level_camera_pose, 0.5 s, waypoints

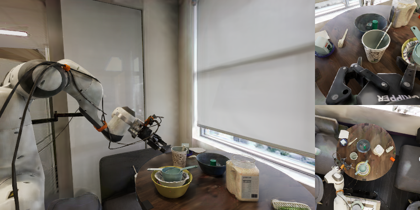R 40 297 826, 80 59 -8, -12 3 -99, 88. Camera 418, 0 7 100, 100 2 0
R510574456580559492488503401088

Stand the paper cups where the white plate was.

R509575456579561490488500401089
